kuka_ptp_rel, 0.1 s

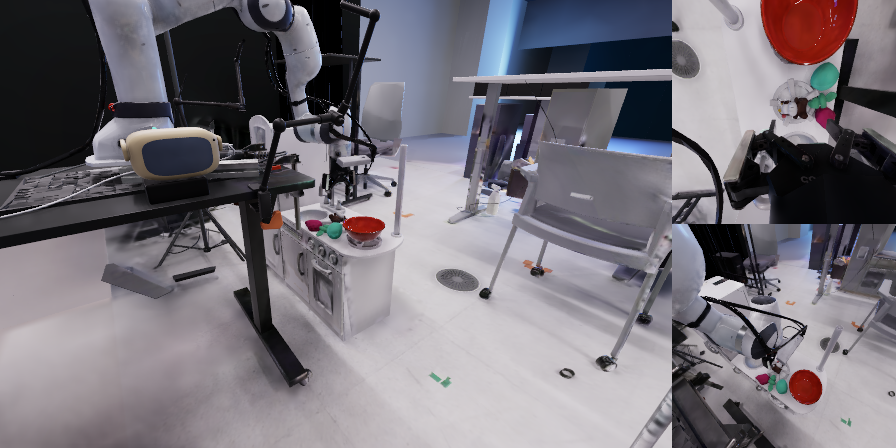R joints -6 68 7 -93 -19 159 -80, 609 19 133, -1 -1 -100, -100 -7 1, 87. Camera -37 -971 526, 49 77 -40, 84 -54 0

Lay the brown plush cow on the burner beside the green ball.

PTP_REL {A1 -0.01, A2 -0.05, A3 0.01, A4 -0.04, A5 -0.03, A6 0.00, A7 0.02}
GRIP(87.8)
